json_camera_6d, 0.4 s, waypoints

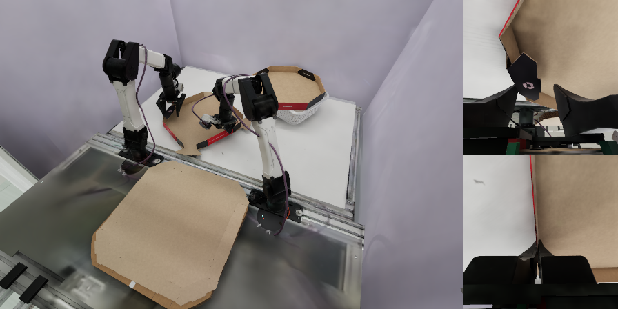R -15 -107 1050, -14 75 65, -60 -59 54, 1. L -304 -206 1117, 1 70 71, 99 10 -11, 69. Camera 735, 0 -67 -74
{"right": {"position": [-0.015, -0.107, 1.050], "rotation": [-0.788, 0.313, -0.530, -0.599, -0.587, 0.545], "gripper": 0.001}, "left": {"position": [-0.304, -0.206, 1.117], "rotation": [0.147, -0.708, 0.691, 0.989, 0.097, -0.111], "gripper": 0.069}}

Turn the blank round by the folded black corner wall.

{"right": {"position": [-0.017, -0.099, 1.052], "rotation": [-0.787, 0.321, -0.526, -0.604, -0.575, 0.552], "gripper": 0.000}, "left": {"position": [-0.312, -0.236, 1.080], "rotation": [0.129, -0.723, 0.678, 0.992, 0.104, -0.078], "gripper": 0.058}}
